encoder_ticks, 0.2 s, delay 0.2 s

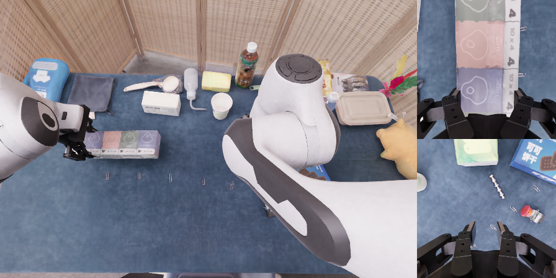R joints 1 5 16 -129 -1 133 16, 500 -94 192, -3 0 -100, -68 -73 2, 31. L joints 10 13 9 -134 -23 142 77, 481 391 107, 3 -21 -98, -99 -11 0, 62. Camera 261 20 819, 36 2 -93, 11 -99 2
2061,2108,2233,578,2032,3558,2234,31,2167,2192,2151,520,1786,3660,2923,62

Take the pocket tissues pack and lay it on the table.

2029,2114,2219,550,2022,3609,2002,30,2201,2282,2147,563,1753,3693,2995,52
